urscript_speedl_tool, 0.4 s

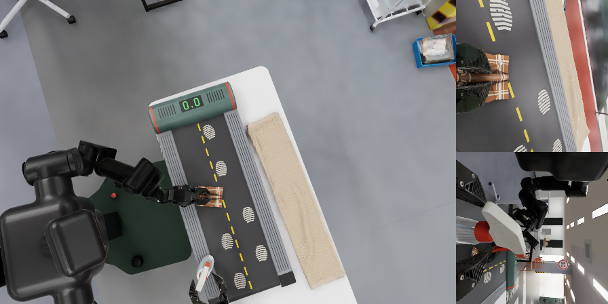R -87 1234 -299, -39 5 92, 92 0 39, 70. L -72 1396 -16, 77 63 -4, -6 0 -100, 12. Camera 1477, 1 99 12, 100 -1 0

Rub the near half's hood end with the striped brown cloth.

speedl(in_tool([0.000, 0.000, 0.000, 0.00, 0.00, 0.00]), a=5) # right
rq_move(66) # right
speedl(in_tool([0.036, 0.137, 0.046, -0.13, 0.01, 0.13]), a=5) # left
rq_move(255) # left
